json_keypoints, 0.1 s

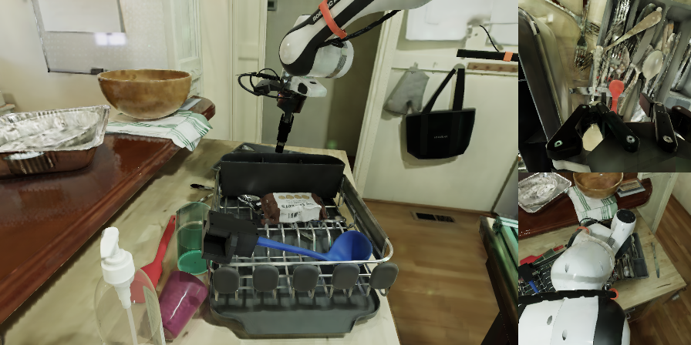R 674 -168 129, 15 7 -99, 27 -96 -3, 54. Camera 396 604 454, 36 -82 -45, -91 -42 4
{"arm": {"points": [656.0, -176.5, 247.7, 664.0, -132.0, 130.5, 684.2, -203.6, 128.3]}}

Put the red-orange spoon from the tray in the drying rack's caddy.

{"arm": {"points": [652.3, -170.1, 250.6, 660.6, -128.2, 132.4, 683.9, -199.1, 132.5]}}
